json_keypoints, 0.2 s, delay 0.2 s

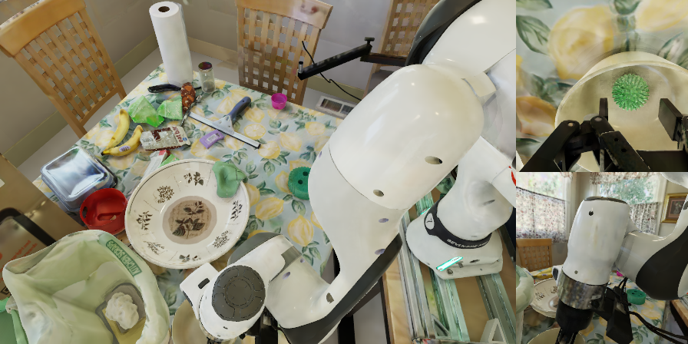R 530 237 54, 22 -3 -98, -4 100 -4, 53. Camera 423 351 812, 4 -58 -82, -100 -8 0
{"arm": {"points": [503.5, 240.1, 171.0, 531.2, 200.5, 55.4, 528.1, 272.9, 52.6]}}

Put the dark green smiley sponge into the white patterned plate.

{"arm": {"points": [489.8, 235.5, 208.4, 517.5, 196.1, 92.7, 514.4, 268.1, 89.9]}}
